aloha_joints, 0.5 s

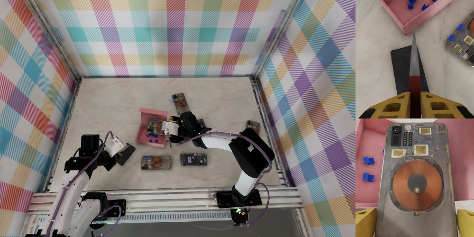R joints 36 100 49 14 -13 -45, 344 -7 89, 49 64 -60, 86 -22 46, 72. L joints -5 49 33 -43 18 42, 215 235 120, 46 -35 -82, -75 -65 -14, 9. Camera -123 7 965, 51 -6 -86, -8 -100 2
[-0.085, 0.851, 0.583, -0.754, 0.315, 0.727, 0.09, 0.630, 1.745, 0.853, 0.237, -0.228, -0.780, 0.78]

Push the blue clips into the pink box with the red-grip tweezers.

[0.074, 0.846, 0.311, -0.367, 0.427, 0.498, 0.00, 0.630, 1.745, 0.853, 0.240, -0.228, -0.780, 0.59]
